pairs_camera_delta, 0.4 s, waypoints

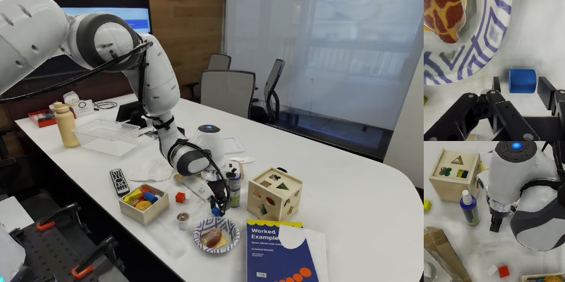R 22 258 930, 8 87 48, -64 -32 70, 48. Camera 669, -1 -90 -44

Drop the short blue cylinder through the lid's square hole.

position x=-4 y=+1 z=+1 rotation rx=+0.1 ry=+0.6 rz=+1.1 grip=-48
